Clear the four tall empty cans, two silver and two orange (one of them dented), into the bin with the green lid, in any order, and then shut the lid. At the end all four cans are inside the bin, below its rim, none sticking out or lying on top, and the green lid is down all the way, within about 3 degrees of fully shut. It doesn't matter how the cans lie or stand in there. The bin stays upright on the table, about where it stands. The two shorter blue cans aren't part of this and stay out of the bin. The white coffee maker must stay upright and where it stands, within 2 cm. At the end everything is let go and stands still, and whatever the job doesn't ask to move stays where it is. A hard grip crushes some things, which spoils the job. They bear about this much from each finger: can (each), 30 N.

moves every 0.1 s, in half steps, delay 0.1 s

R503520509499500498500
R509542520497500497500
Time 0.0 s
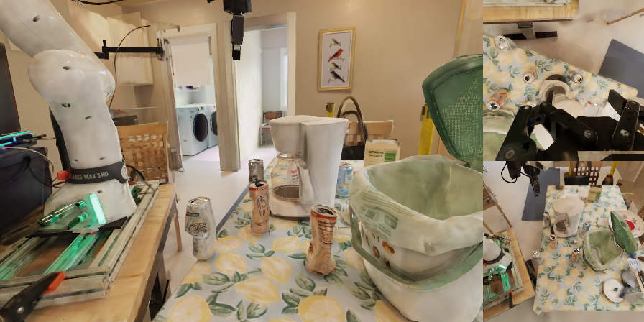C515 R497476436490597522497477597088e388407389

R514568531496502493500
R517584539495502491500
R513570532496502493500
R510570530493504492500
R513572532492506490500
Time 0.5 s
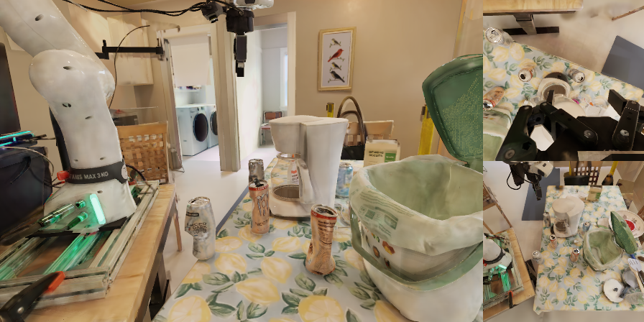C515 R499487441494598520495480598088e390406391

R511558526494506489500
R511566526492506490500
R513572527492506488500
R511560522492504488500
R513568525490504489500
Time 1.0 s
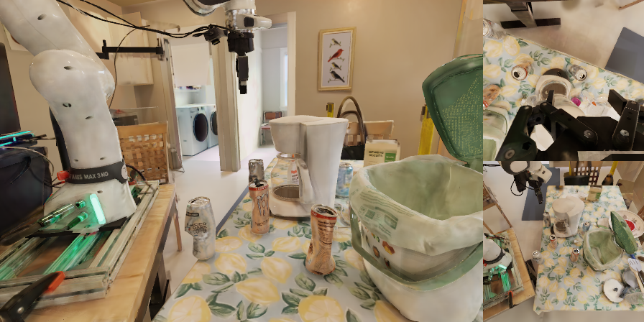C515 R501500447499599517496483599088e393406393

R515572527489506487500
R514560523490506489500
R515568527490506489500
R518572530489506487500
R516560524492504488500
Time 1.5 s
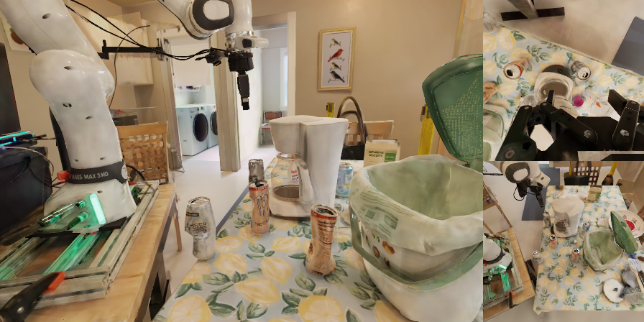C515 R503512452506599512497489599088e398405396

R515566527490506489500
R520572529489506487500
R518558523492506488500
R520566527492506490500
R522572529492506490500
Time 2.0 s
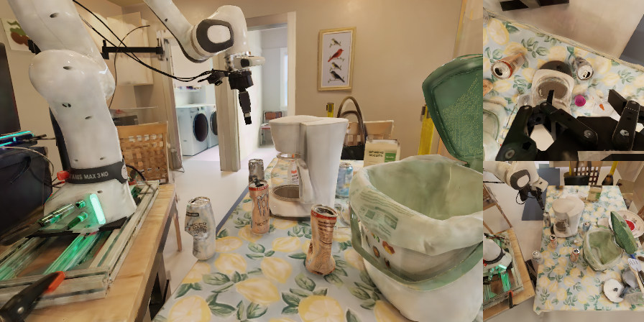C515 R505524458513599506498494600088e407404400

R520560523493506492500
R520568529495506491500
R523572532495506491500
R522558529497504492500
R521562533
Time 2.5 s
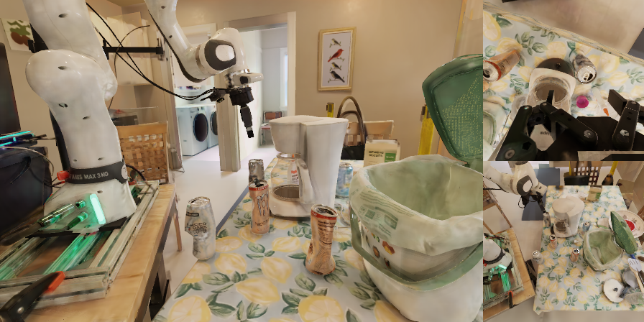C515 R507537462519598500500500600088e419405404

R524558534
R526556534501504497500
R521542527
R518538522
R518532517
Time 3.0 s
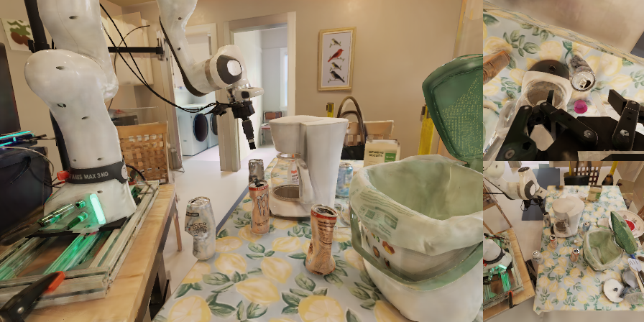C515 R508547466520598500501500600088e431408406

R519530513
R516526511
R516524510
R514520510
R512518511
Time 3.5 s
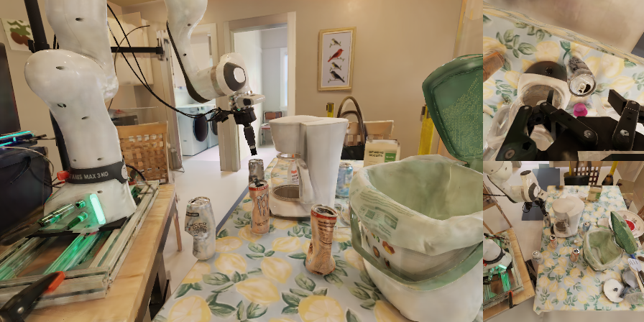C515 R510553468520598500501500600088e438411407

R510518511
R510516511
R511510509
R511504507
R511500507
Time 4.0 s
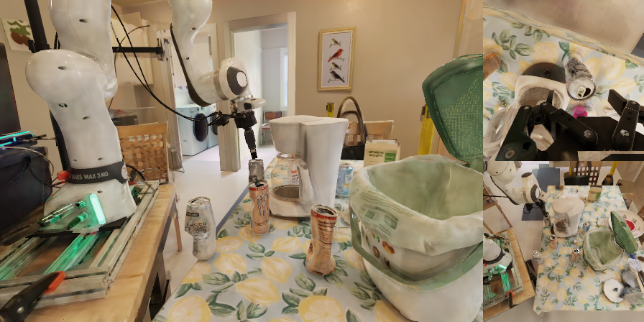C515 R510556468520598500501500600088e441412407

R510498505
R510498505
R508498504
R505500503
hold
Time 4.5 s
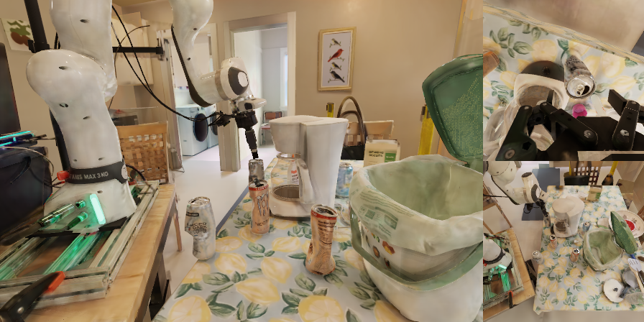C515 R511555469521598500502500600088e442412408

hold
hold
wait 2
R498518501
R498534501
R498542501
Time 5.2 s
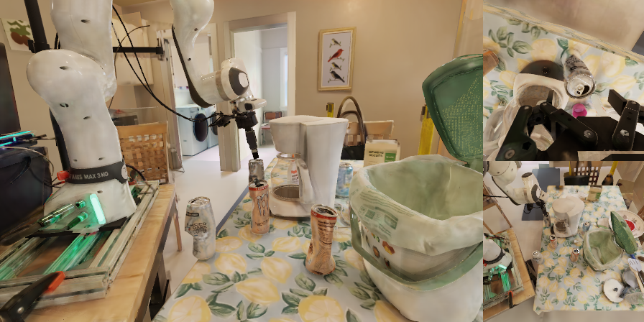C515 R511556469521598500502500600088e443413408

R498544501
R501534502
R503524503
R504514505500500500479
R503506503500500500479
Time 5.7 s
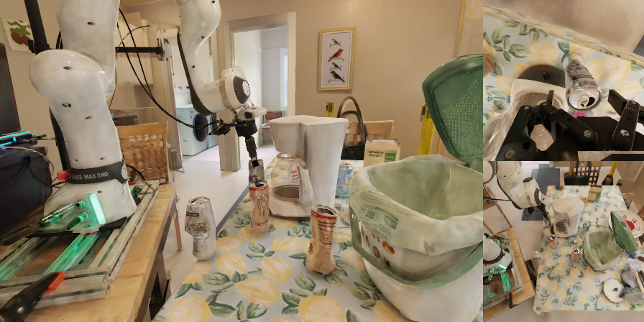C515 R511563469521598500502500600087e448416409

R501500504500500500482
R501498502500500500493
hold
hold
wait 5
R500498500500500500490
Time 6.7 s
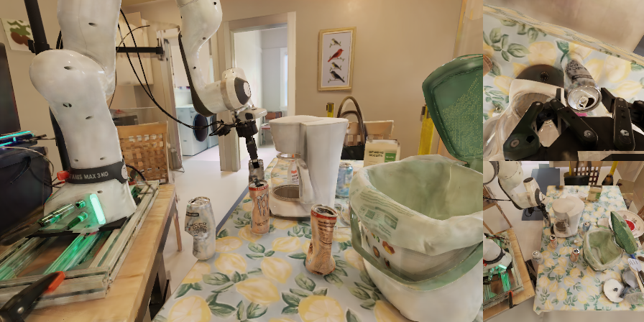C515 R511564469521598500502500600067e449416410

R500498500500500500490
R500500500500500500493
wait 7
R497484497
R496468495
R491440480
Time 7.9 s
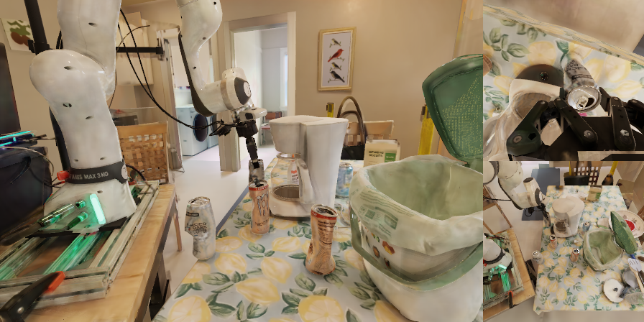C515 R511563470521598500502499600057e447416409

R484418463
R474398427
R464386398493498498500
R460382374491498497500
R464412396490496495500
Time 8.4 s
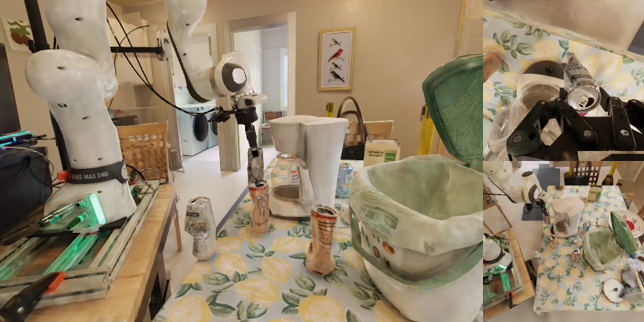C515 R510550465520598503504496600057e435410406

R462414392490496495500
R469414388490498495500
R477404375492498496500
R492396368492500494500
R501392369494500494500
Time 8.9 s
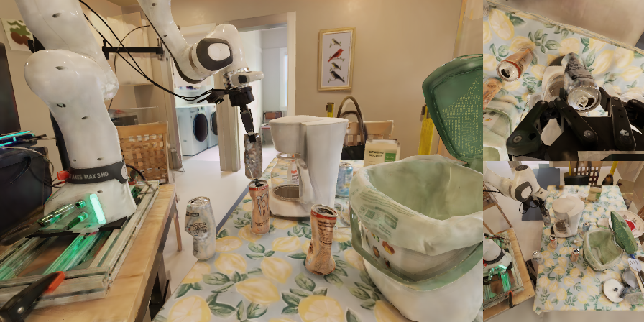C515 R508533446522597500504499600057e410405401

R512396376494500496500
R522404381494498496500
R528422394
R534436406496498499500
R532452426494500500500
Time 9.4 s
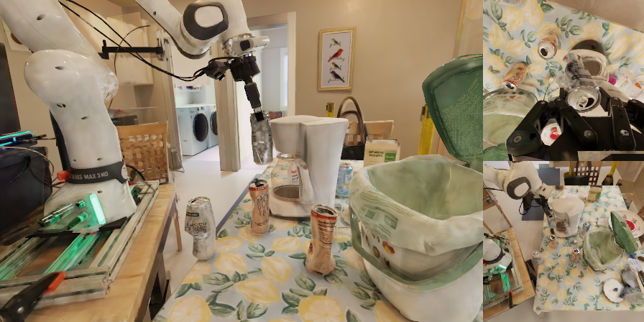C515 R514516425527596497506501600057e393406395

R538460431494500500500
R544462429492498501500
R537470435492498503500
R544472431492498503500
R549474427492498503500
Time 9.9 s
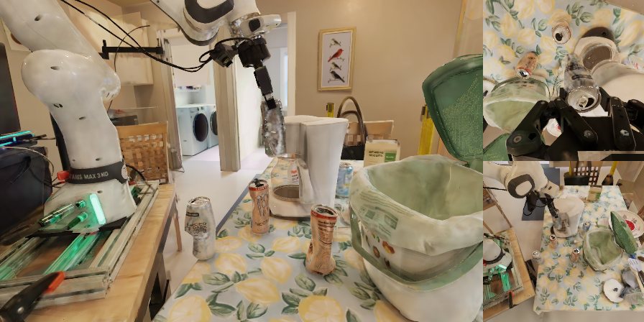C515 R521508414530595496508501600057e393406395

R544480437492498503500
R551482431492498503500
R556482427492498503500
R548486436492498503500
R553488430492498503500
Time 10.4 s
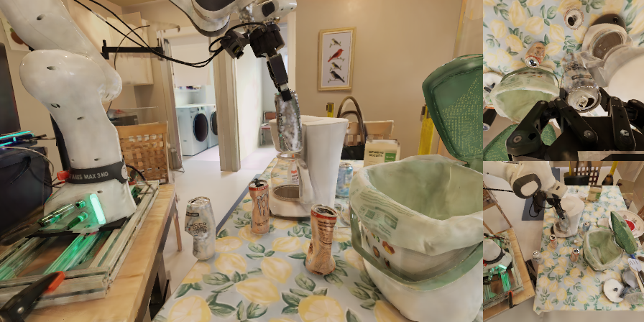C515 R529503404532595495510502599057e397405394

R558488426492498503500
R550490435492496503500
R555492431492496503500
R560494425492498503500
R552496434492498503500
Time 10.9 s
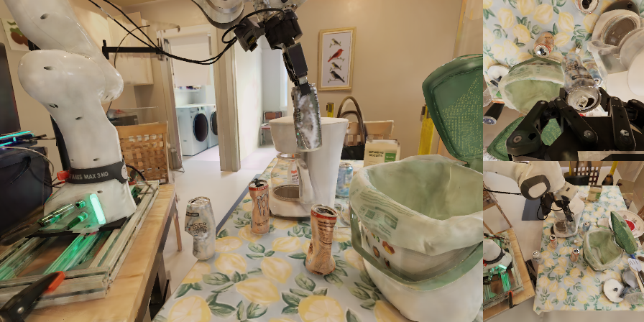C515 R537501394533594494511503599057e403404394

R556498429492498503500
R561498423492496501500
R554498434492496501500
R558500426494496500500
R563502422494498500500
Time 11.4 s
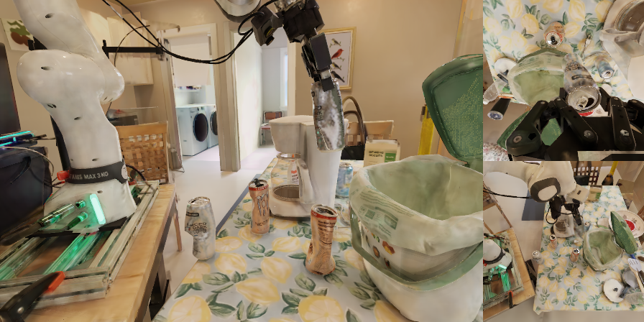C515 R546499383533594492512505599057e411404392

R555502431494496500500
R560504427494496500500
R563504424495496497500
R556504435
R558508428
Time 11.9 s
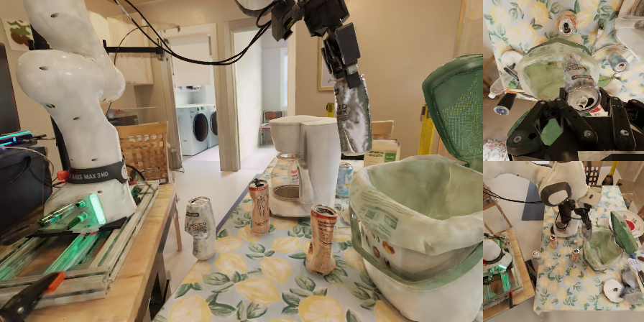C515 R554499371533594489513507599057e420405391

R562508425497498499500
R555508436
R558510432
R556510435
R555510436
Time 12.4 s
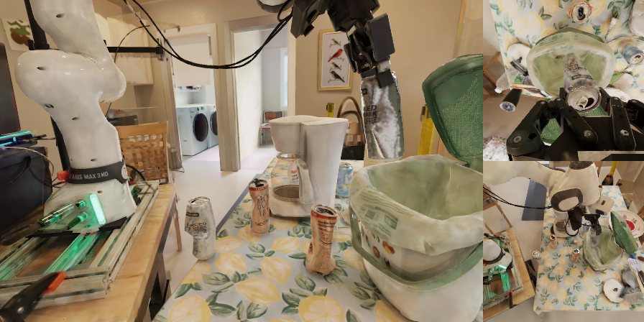C515 R562500360534593488514508599057e428407389

R542510450
R536510456
R532508462
R530506463
R526506464
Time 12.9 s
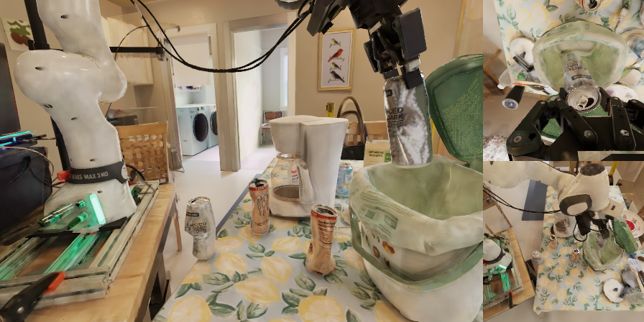C515 R568500352534593488514508599057e435409387

R523508467
R520508470
R518508473
R518508473
R515508476
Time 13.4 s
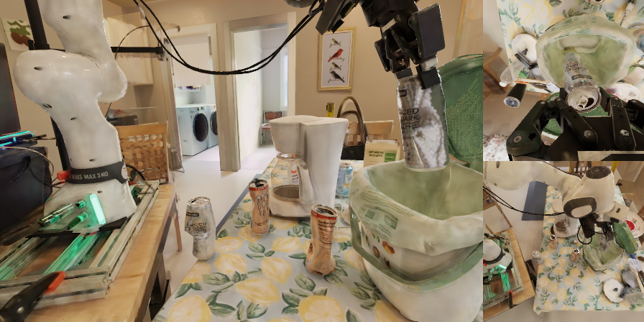C515 R571501349535593488514508599057e438410386

R512508479
R508506485
R506506487
R504504488
R503506489
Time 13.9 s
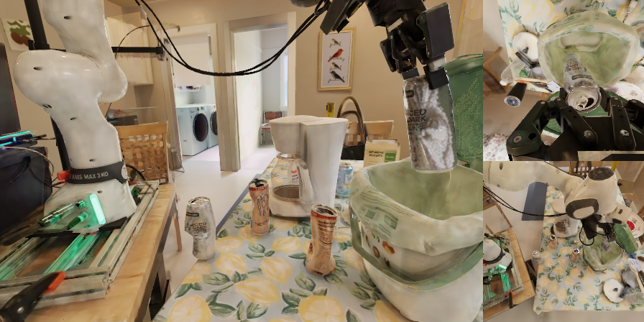C515 R572501347535593488514508599057e439411386

R501506491
R500504494
hold
hold
R499498504
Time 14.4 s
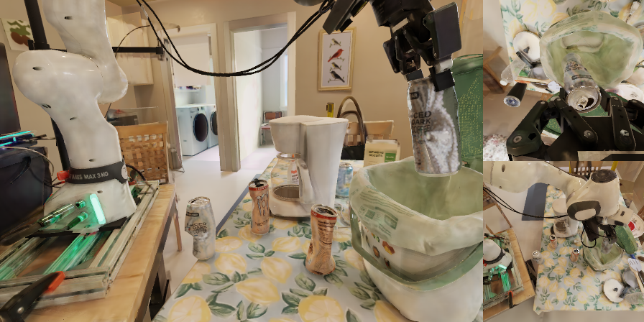C515 R573502345534593488512508599057e441411385

R499500504
hold
hold
hold
hold
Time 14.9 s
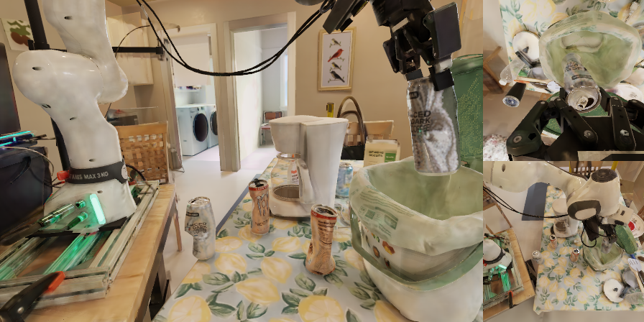C515 R573502346534593488512508599057e441411385

R503524497
R506548494
R511574490
R517592488
R521590487
R521592487
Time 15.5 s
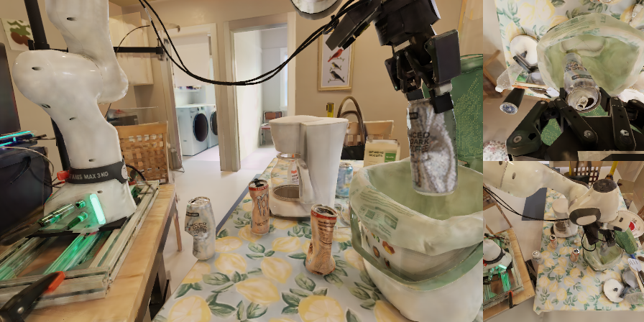C515 R573512344532594489513507599057e445414384

R521592487498500494500
R520588489498500494500
R520590489498500494500
R520590489496498495500
R522586489496498493500
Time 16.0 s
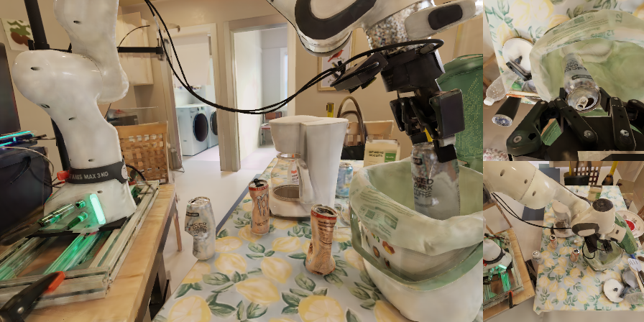C515 R576529343532594489513507599057e455419382

R523588488497498492500
R523584488498498494500
R523576488498498494500
R524554490496500495500
R525544492496500493500
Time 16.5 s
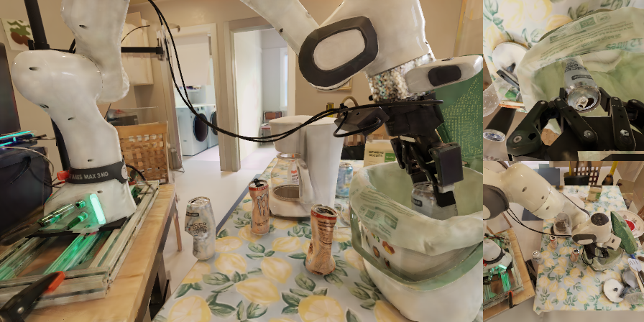C515 R577546341531594489513507599057e463426380

R523536492497498492500
R521532493497500492500
R519528494498498494500
R517522494496498495500
R517518494496498495500
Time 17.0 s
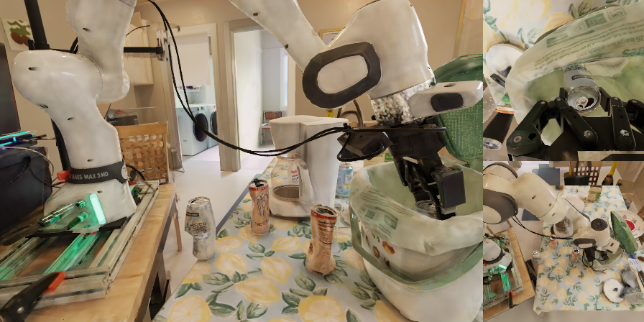C515 R578554340532594489513507599057e467431379

R517516494496498493500
R515516495497498492500
R515516495498498494500
R513512496498498494500
R513506496496498495500
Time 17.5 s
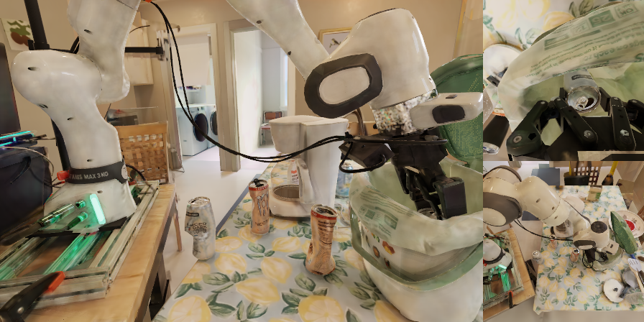C515 R579557340532594489513507599057e469433378

R514502497496498495500
R512498498496498495500
R512498498496498495500
R510498499496498495500
R508498499496498495500
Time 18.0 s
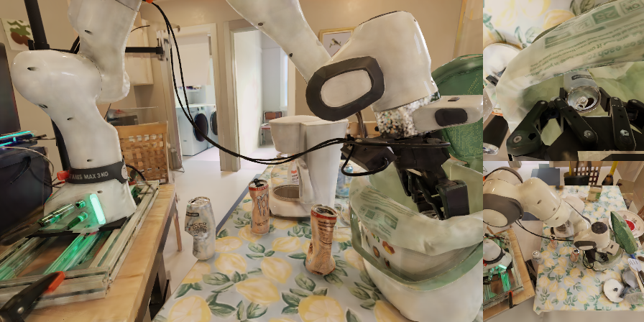C515 R580558339532594489513507599057e469434377

R504500501
hold
hold
hold
R496498499
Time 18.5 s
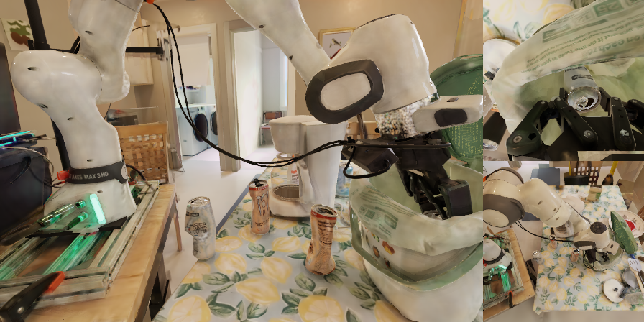C515 R582558340535593488512508599057e470434378

R495500497
R495500497
R495500497
R496500499
hold
hold
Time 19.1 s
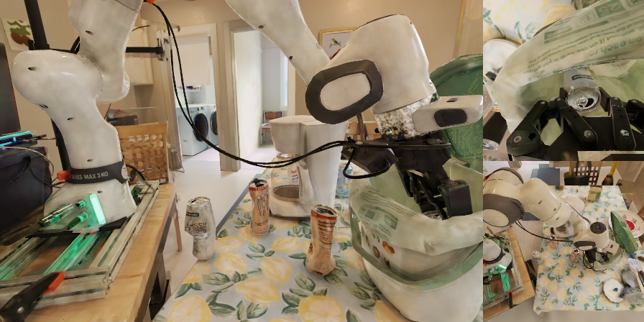C515 R581558339534593488512508599057e470434378

hold
hold
R498496501500500500512
R498496501500500500512
R498496501500500500508
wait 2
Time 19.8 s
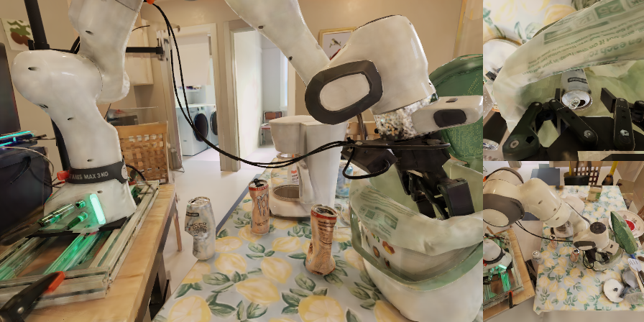C515 R581558339534593488512508599069e470434378

hold
hold
hold
hold
hold
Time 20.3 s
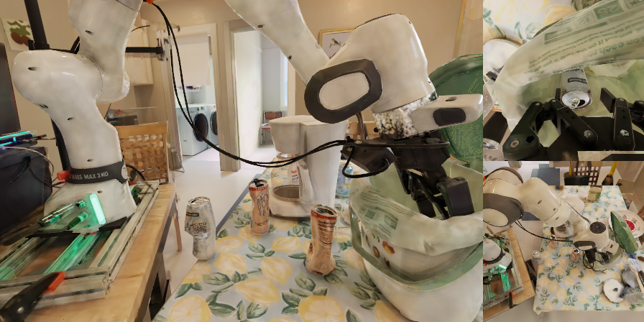C515 R581558339535593488513508599068e469434378

R498480501
R499460503
R492424507
R483396512
R463378523
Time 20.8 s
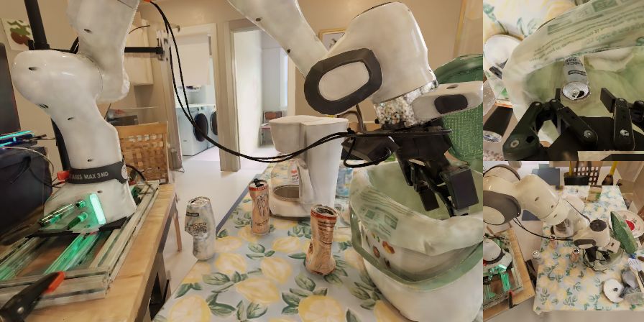C515 R582552339536592487512509599068e467431379

R445370531502502506500
R421402537504502505520
R404440540504504505520
R412474533502504506517
R408496533502508506507
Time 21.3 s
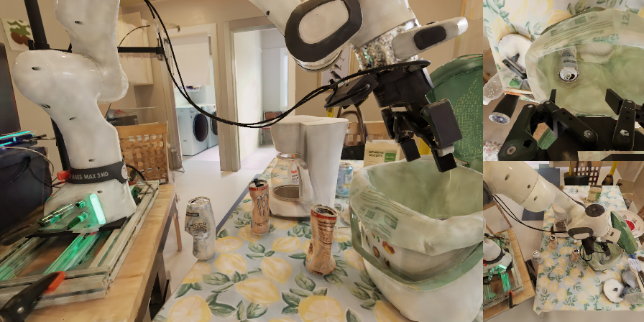C515 R573532344537592488511509599085e453419383

R410500534501512504500
R427500528503512501500
R425496529501524497500
R421496528501536497500
R438494523501532497500
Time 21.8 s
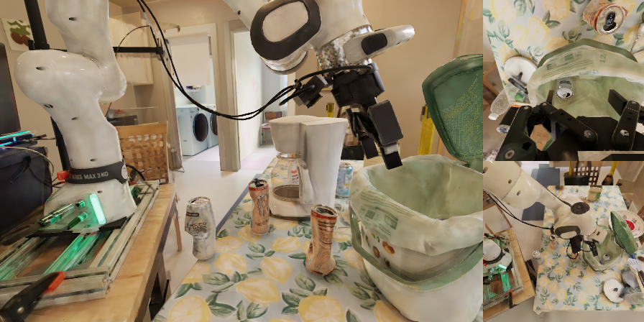C515 R558533349533593486518508598089e443412386

R439496526503538495500
R440494524503544495500
R436498523502552493500
R434498524502554493500
R435500521503556495500
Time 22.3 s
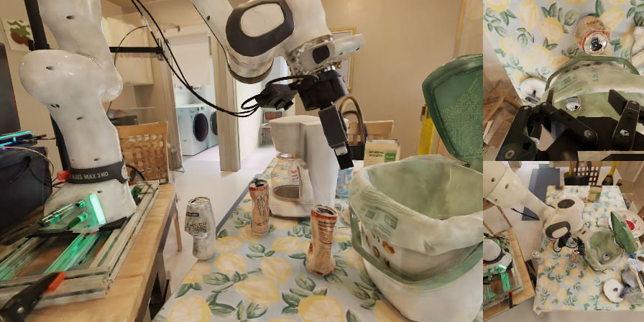C515 R545534354529593478542508590089e435409387

R437498519501558497500
R437498514499558498500
R441498513499558498500
R443498513499558496500
R445500512497558497500
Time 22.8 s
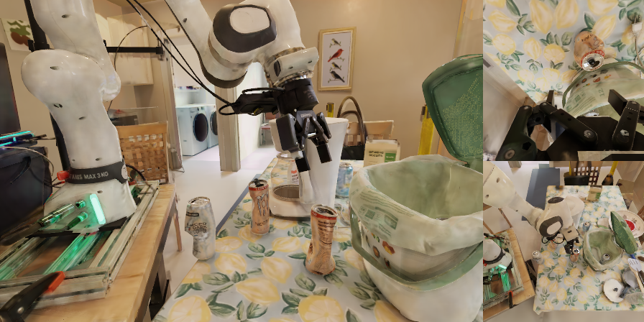C515 R533537359523593471570505571089e427407388

R447500511497558497500
R449500513495558497500
R451502512495558497500
R453502511495558497500
R453504511495558497500
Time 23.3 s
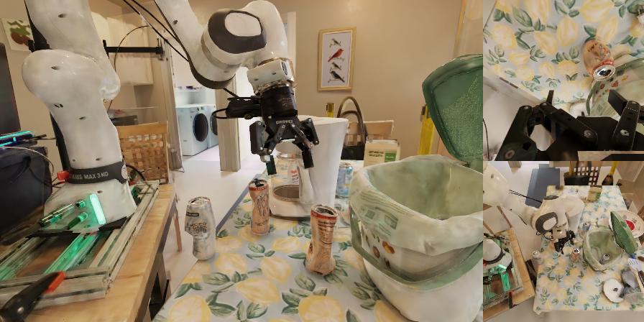C515 R522540363512593466590504543089e423406388

R453504511495558497500
R453504511495558497500
R453502516495560497500
R451502518495560497500
R450500521495560497500
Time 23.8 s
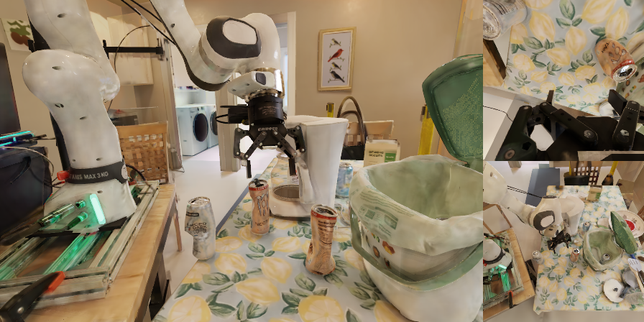C515 R511543366501593462599503510089e422405389

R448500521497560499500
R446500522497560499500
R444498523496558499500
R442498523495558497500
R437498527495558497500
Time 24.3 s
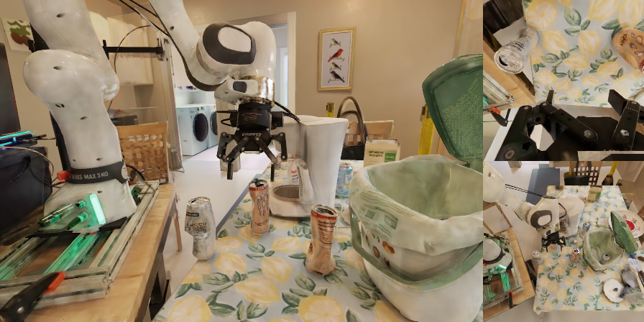C515 R500546370488592463597503475089e420405390

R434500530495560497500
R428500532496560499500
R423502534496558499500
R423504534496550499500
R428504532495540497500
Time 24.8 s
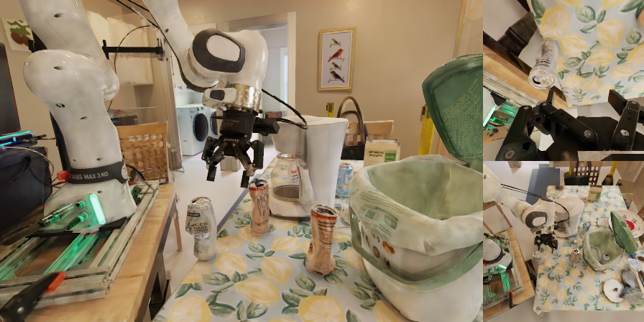C515 R486549375476592468583502444089e417405391

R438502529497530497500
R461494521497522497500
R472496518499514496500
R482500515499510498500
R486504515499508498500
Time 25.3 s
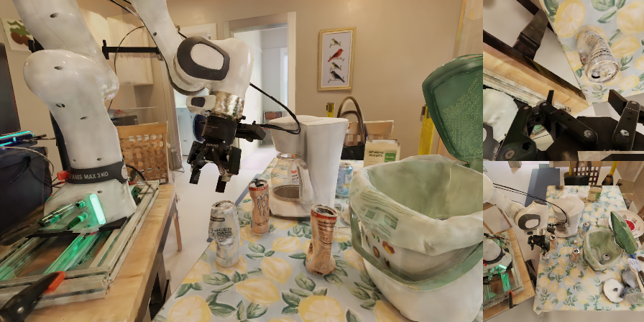C515 R474552379472591470575501433089e412404391

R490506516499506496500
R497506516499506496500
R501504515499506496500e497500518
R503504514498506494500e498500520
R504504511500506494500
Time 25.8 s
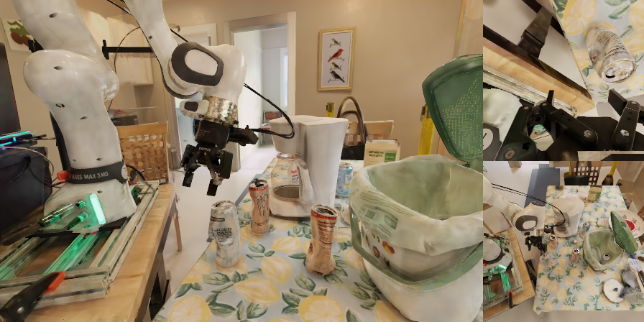C515 R470554381470591470574502433089e411404391

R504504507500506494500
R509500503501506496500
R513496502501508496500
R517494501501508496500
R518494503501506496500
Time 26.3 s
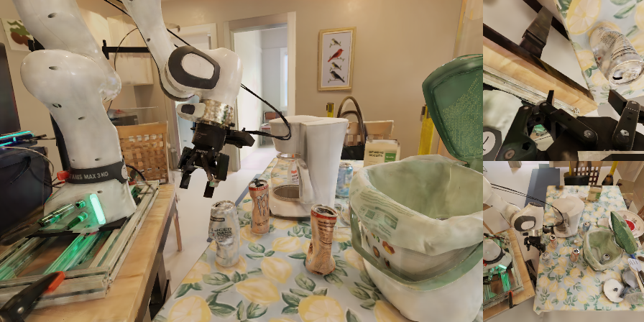C515 R468556382471591470574502433089e411404392

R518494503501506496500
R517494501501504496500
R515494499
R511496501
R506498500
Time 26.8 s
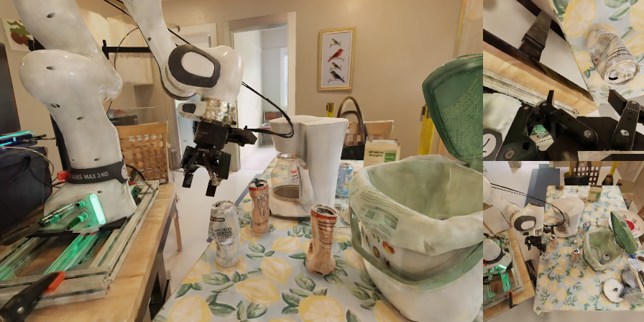C515 R470555382472591471573500431089e411404393

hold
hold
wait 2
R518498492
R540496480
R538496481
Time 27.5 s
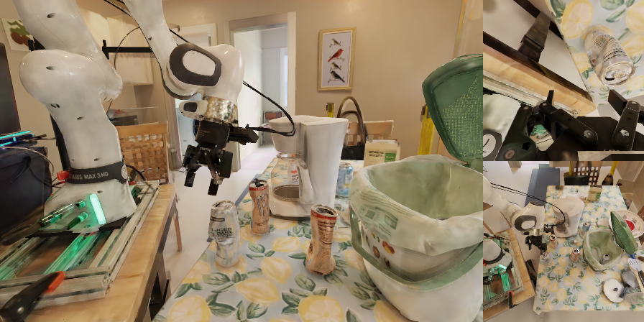C515 R471554382473592471572500431089e411404393

R541498476501496502500
R538500475501494504500
R539502472501494504500
R530502475499494504500
R526506477499492504500
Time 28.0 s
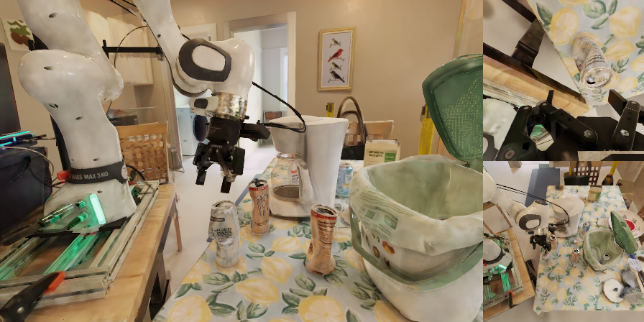C515 R479553380474592472571498430089e415404393

R522510478499492504500
R520512477499492504500
R520512477499492504500
R522512476499492504500
R522512478501492504500
